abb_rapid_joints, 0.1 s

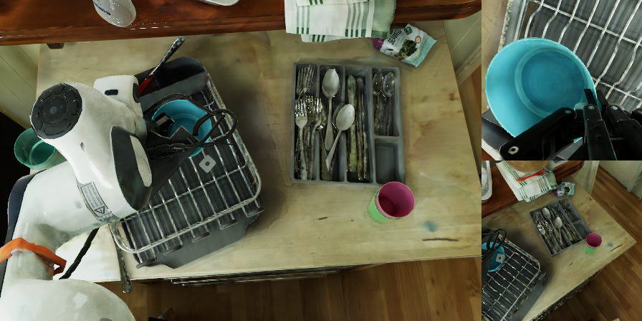R joints -4 -20 30 -143 -5 134 -27, 439 177 210, 22 -15 -96, -79 55 -26, 3. Camera 188 -22 1022, 30 5 -95, 17 -99 0
MoveAbsJ [-3.8,-19.7,30.2,-142.8,-5.1,134.4,-26.7], vmax, fine, tool0;
g_MoveTo 3.0;

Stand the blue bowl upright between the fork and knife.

MoveAbsJ [-1.3,-20.7,32.5,-142.2,-4.0,132.8,-24.9], vmax, fine, tool0;
g_MoveTo 0.2;
